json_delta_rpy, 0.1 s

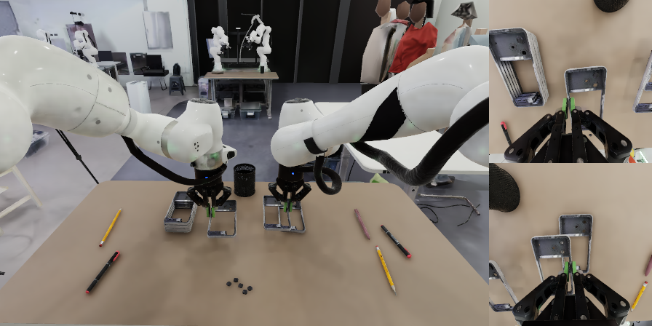R 614 -138 56, 1 0 -100, -3 -100 0, 5. L 572 103 66, 2 1 -100, 3 -100 -1, 5. Camera -104 -9 585, 89 1 -46, 1 -100 0

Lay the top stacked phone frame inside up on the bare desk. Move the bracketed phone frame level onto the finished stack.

{"right": {"position": {"x": -15.1, "y": 22.5, "z": -2.0}, "rotation": {"roll": -0.2, "pitch": 0.2, "yaw": 0.7}, "grip": 0.00}, "left": {"position": {"x": 14.7, "y": 13.7, "z": 4.6}, "rotation": {"roll": 0.2, "pitch": 0.0, "yaw": -0.7}, "grip": 0.00}}
